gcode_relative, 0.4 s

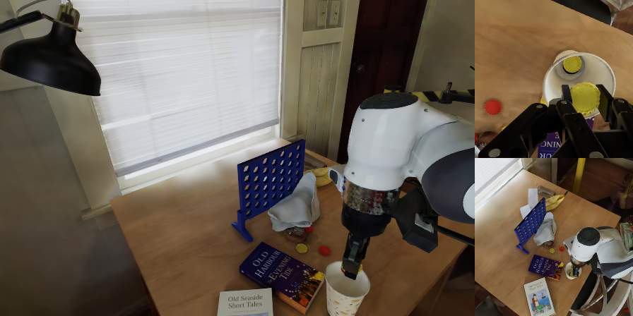R 416 105 146, -1 0 -100, 13 99 0, 32. Camera 444 526 605, 41 -78 -47, -90 -43 -6

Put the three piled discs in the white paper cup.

G91 G1 X1.2 Y0.2 Z-37.0 A0.0 B0.0 C0.0 S13.1
